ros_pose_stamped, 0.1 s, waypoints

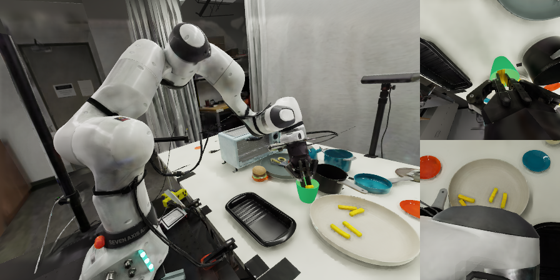R 597 -70 76, -15 -39 -91, 94 -34 -1, 20. Camera 61 -420 504, 40 86 -32, 87 -46 -16
pose: {position: {x: 0.5972, y: -0.0703, z: 0.0755}, orientation: {x: 0.798, y: 0.564, z: -0.177, w: 0.117}}
gripper: {position: 0.0196}

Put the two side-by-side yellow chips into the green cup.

pose: {position: {x: 0.6029, y: -0.0662, z: 0.0640}, orientation: {x: 0.805, y: 0.563, z: -0.154, w: 0.108}}
gripper: {position: 0.0332}
